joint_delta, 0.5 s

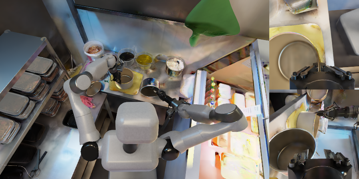R joints -85 -36 10 126 -4 -2 43, 466 -189 182, 74 62 -24, 11 25 96, 43. L joints 119 76 -64 -67 -64 0 64, 577 91 107, -4 -20 -98, -94 34 -3, 5. Camera -148 -21 1243, 50 -1 -86, -2 -100 0

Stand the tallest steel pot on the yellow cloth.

R500500500500500500500501 L504499493502501502498495
